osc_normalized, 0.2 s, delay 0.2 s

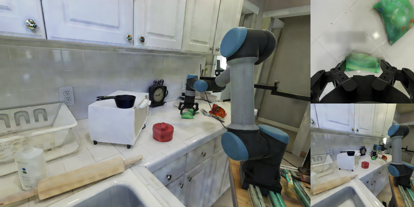R 431 -351 24, 1 0 -100, -90 -44 -1, 85. Camera 232 743 440, 38 -88 -30, -91 -41 5

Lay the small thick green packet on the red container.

[0.000, 0.000, -0.012, 0.000, 0.000, 0.000, -1.00]
